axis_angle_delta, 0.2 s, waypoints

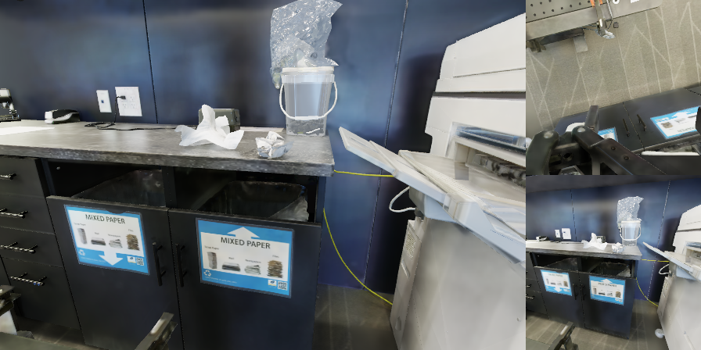R 346 144 280, -13 10 -99, 22 97 7, 89. Camera 35 -243 161, 93 22 -30, 23 -97 0

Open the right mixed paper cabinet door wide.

position: 0.5 0.0 -1.0; gripper: 4.8
